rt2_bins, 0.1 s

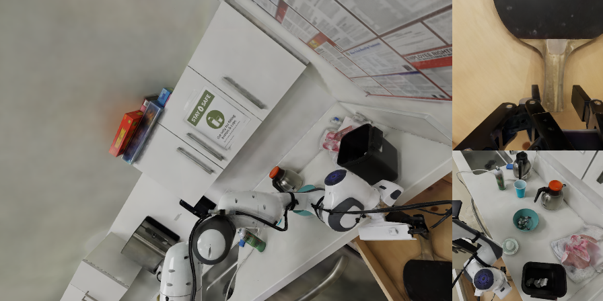R 573 -348 -101, 3 -1 -100, 12 99 -1, 40. Camera 108 -664 597, 66 75 -7, 40 -43 -81

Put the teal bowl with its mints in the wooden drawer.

0 128 128 147 128 128 131 138
